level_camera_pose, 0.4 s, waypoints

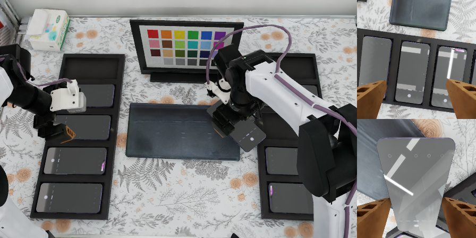R 139 806 366, 2 100 -3, 77 1 64, 75. L -294 758 358, 41 91 5, 12 -1 -99, 89. Camera 863, -2 91 42, 100 2 0
R535702342502600497577501564075 L427689340541591505512499401089

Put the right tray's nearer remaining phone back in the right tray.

R547694342498600503553499585063 L427689339542591504512499401088
